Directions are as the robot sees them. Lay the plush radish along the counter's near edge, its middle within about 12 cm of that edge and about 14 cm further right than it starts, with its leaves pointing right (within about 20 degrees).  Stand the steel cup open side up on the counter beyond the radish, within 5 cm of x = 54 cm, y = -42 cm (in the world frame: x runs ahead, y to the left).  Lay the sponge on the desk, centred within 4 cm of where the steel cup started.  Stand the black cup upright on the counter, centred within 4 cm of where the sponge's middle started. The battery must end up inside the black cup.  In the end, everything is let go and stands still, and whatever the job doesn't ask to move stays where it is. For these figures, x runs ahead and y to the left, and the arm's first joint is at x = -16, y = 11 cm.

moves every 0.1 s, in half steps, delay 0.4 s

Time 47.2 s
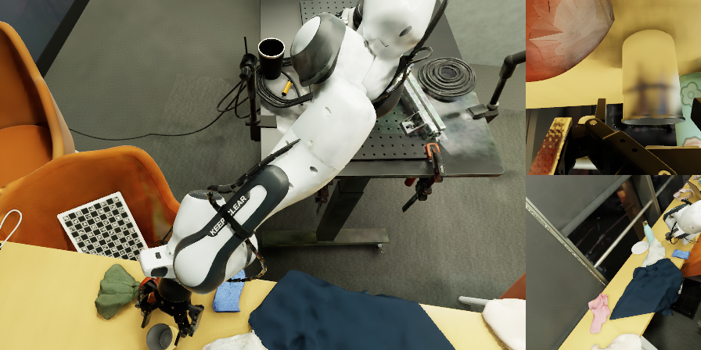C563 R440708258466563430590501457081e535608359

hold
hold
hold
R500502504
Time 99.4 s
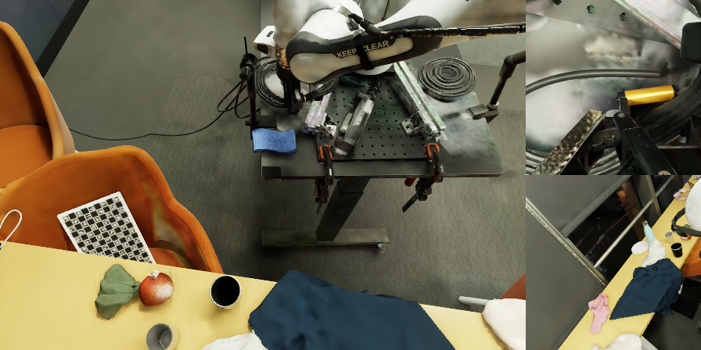C563 R517681398504600499523498403043e607551364

R502500496
hold
hold
hold
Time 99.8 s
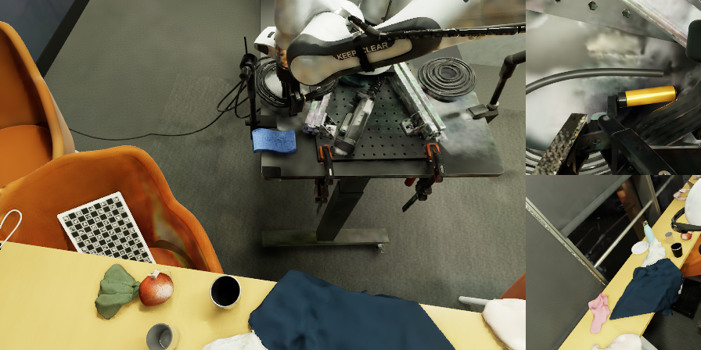C563 R517682398502600499522499403064e606550364

hold
hold
hold
R500492502
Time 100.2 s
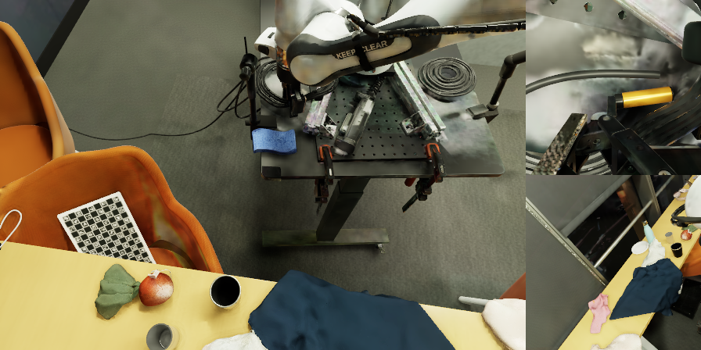C563 R517682398502600498522498403064e606549364

R500486502500500498500
R500464502500500496500
R500444504503500492500
R506428503503506490500
R514422500502512486500e517436550
R522448500502534486500e512450540
R526474503501554488500
R525492507505574489462
R521496512507584491462
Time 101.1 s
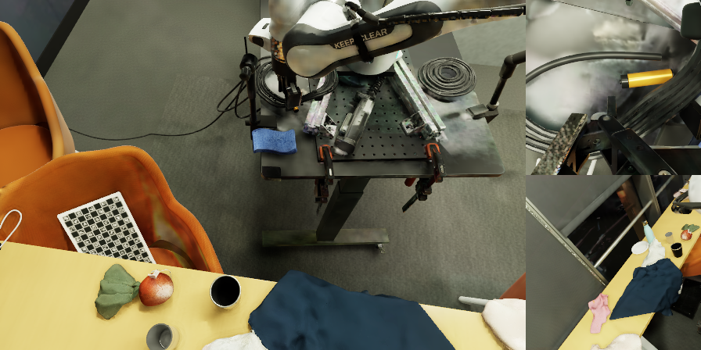C563 R514676399502600500523499403064e606546365

R515494512509590491464
R511494513509592491475
R509492511509592491485
R509492511507592491500
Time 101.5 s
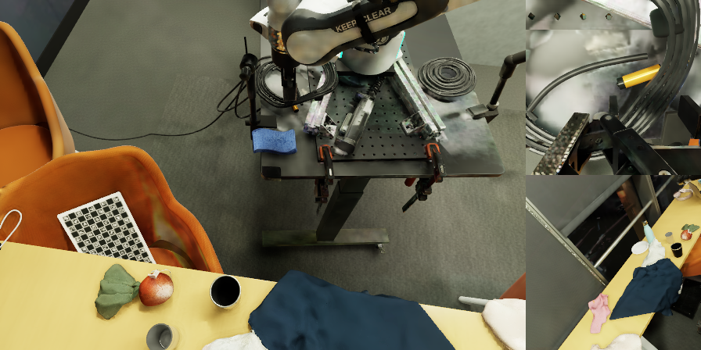C563 R515671399506600499496499400056e605540369

R509492511507592491500
R511494511505592489500
R511494509505584489500
R511494507505578489500
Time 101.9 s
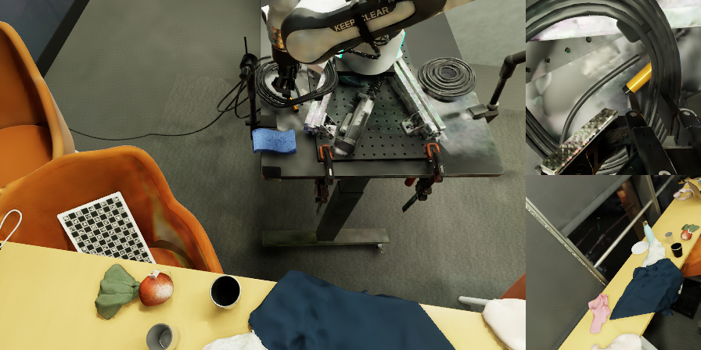C563 R515670401507600500453503412026e605540369

R512494503503562490500
R512494499503548490500
R514494498501532492500
R514494498501522492500
